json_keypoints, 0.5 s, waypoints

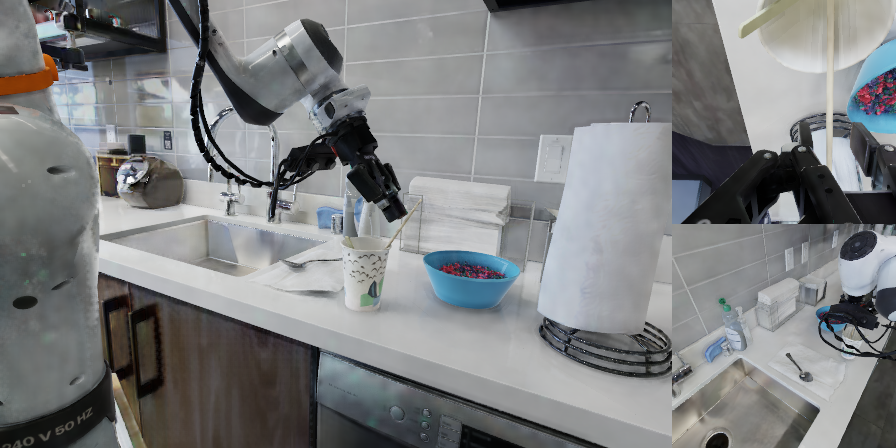R 486 4 174, 20 -57 -80, 93 36 -2, 34. Camera 6 -419 294, 62 75 -22, 77 -63 3
{"arm": {"points": [461.6, 71.6, 270.1, 460.4, -6.0, 174.7, 510.9, 13.6, 173.5]}}

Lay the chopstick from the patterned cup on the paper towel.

{"arm": {"points": [466.8, 56.9, 242.8, 468.6, -18.6, 145.8, 518.1, 1.8, 145.6]}}
